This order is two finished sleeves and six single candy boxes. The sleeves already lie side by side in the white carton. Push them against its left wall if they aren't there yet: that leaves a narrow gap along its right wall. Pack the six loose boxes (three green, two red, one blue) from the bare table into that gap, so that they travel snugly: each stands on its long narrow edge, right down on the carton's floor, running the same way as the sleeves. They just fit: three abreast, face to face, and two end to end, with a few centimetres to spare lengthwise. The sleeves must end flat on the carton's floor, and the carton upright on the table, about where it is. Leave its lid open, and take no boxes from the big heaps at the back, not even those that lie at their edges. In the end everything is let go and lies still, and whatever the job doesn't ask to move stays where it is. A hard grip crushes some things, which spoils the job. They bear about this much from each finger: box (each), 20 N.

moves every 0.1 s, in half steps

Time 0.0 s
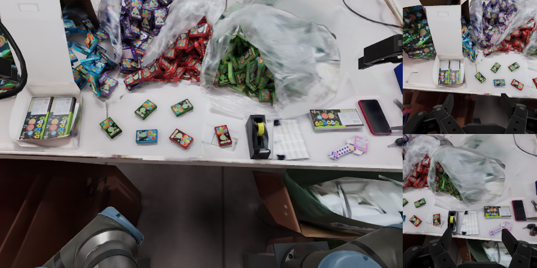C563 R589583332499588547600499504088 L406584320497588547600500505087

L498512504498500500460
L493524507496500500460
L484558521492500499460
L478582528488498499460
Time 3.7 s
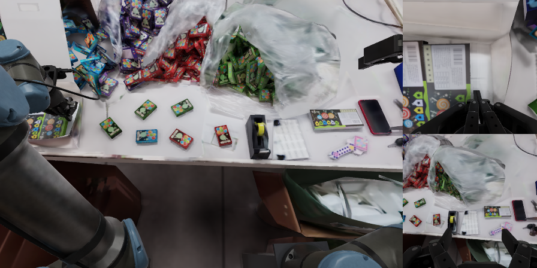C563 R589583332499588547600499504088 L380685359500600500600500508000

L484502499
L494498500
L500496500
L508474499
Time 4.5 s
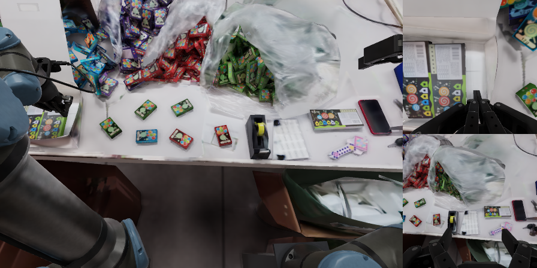C563 R589583332499588547600499504088 L382674357500600500600500509000

L506450495
L504478498
L502488500
hold
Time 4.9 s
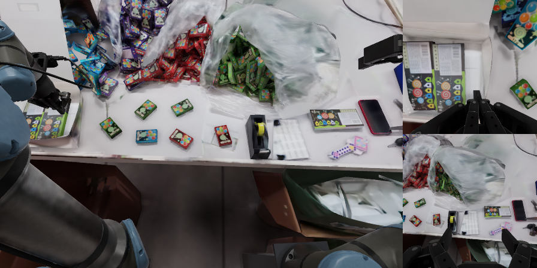C563 R589583332499588547600499504088 L383670357500600500600500509000

hold
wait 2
L508500499496506500540
L516500497492512499540
L539498495480530500540
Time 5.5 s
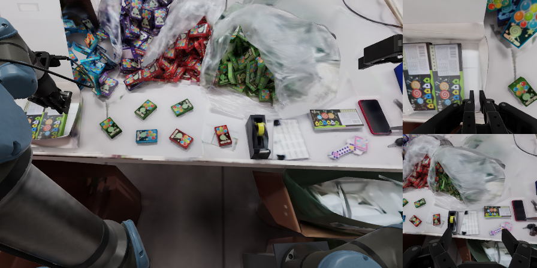C563 R589583332499588547600499504088 L385669357500600496600500504020

L555500494470542502540
L579500492457562507540
L591502489451572510540
L599504488448580518537
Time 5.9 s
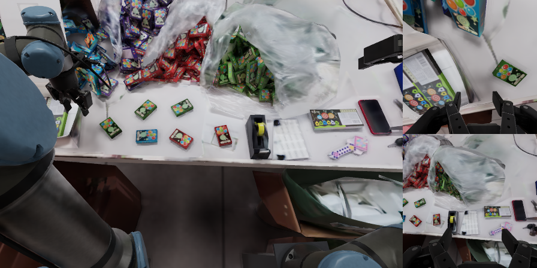C563 R589583332499588547600499504088 L399669355489596473594501466068

L599508490450578522525
L593520492462566525513
L589528493470554522500
L571534494483534515500
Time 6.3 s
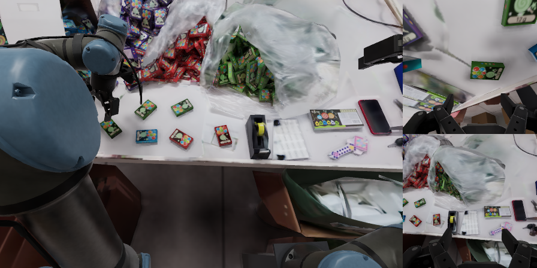C563 R589583332499588547600499504088 L415672354463584461573501432087

L559536495487520509500
L536528497496508504500
L524522498
L508512499
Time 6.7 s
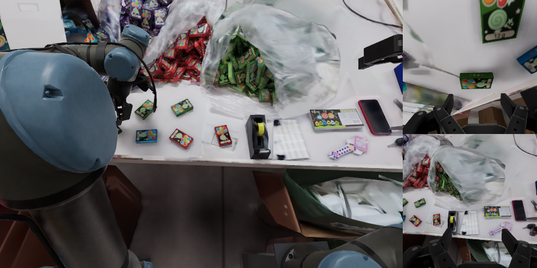C563 R589583332499588547600499504088 L422676354458582461569500427087

L504508498
L502504498
L500504498
L500504498
L500504498
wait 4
L498504498
L496508496
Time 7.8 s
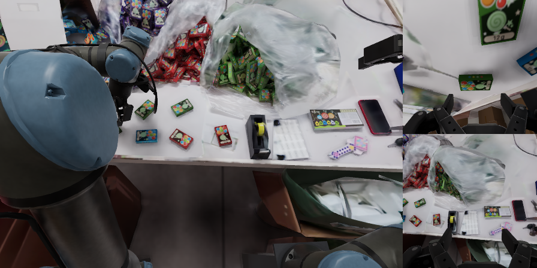C563 R589583332499588547600499504088 L422677354458582461569500427087

L491520489
L485528487500498500500
L483536485
L485536487
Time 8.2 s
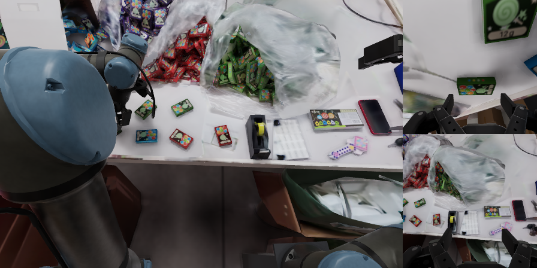C563 R589583332499588547600499504088 L420681352459582460569500428087

L491534489
L493530493
L494522498
L496514498
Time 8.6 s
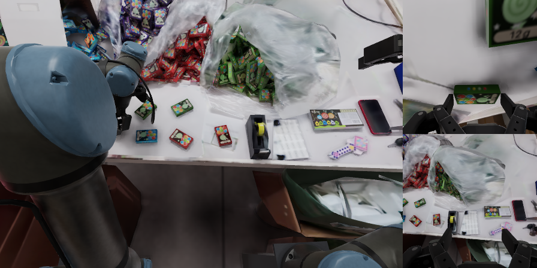C563 R589583332499588547600499504088 L419687350459582460569500428087

L498506498
hold
hold
hold
hold
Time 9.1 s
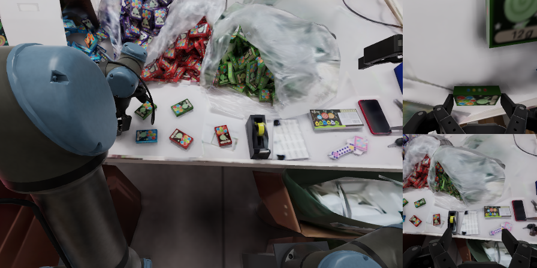C563 R589583332499588547600499504088 L418688350459582460569500428087

L498500502500498500486
L500500502500498500486
L500500500500498500487
hold
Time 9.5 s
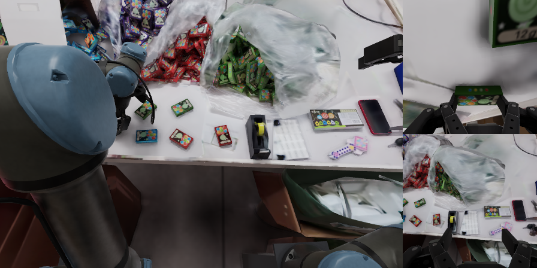C563 R589583332499588547600499504088 L418688350459582460570500429074

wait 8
L498490504
L498480504
L485462507507506493500
L473450508513510487500
L443438507527520468500
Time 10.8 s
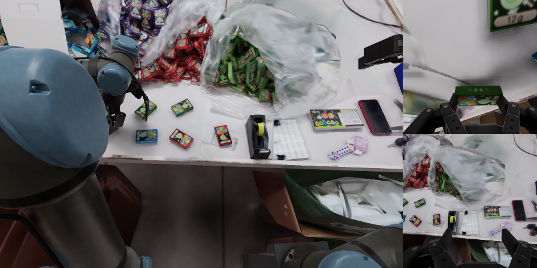C563 R589583332499588547600499504088 L416681351462586466567500426074

L425434506538524457500
L399442506547534436500
L391450511550540426500
L380468522549544416500
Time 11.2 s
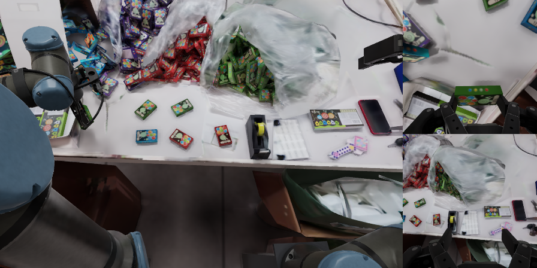C563 R589583332499588547600499504088 L398671352497600497549499413074

L381476530545544413500
L382492538537540413500
L384500541531540412500
L390514541521536421500
